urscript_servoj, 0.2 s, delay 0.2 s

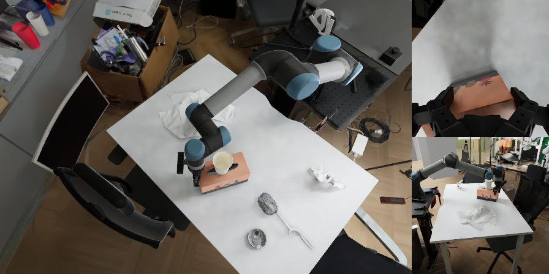R joints -188 -25 43 -107 -90 35, 867 14 92, -1 0 -100, -68 -74 1, 85. Camera 1108 362 1288, -30 -35 -89, -75 67 -1
servoj([-3.2801, -0.4405, 0.7445, -1.8695, -1.5727, 0.6031])
rq_move(1)

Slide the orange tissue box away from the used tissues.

servoj([-3.2474, -0.5109, 0.8783, -1.9386, -1.5728, 0.5341])
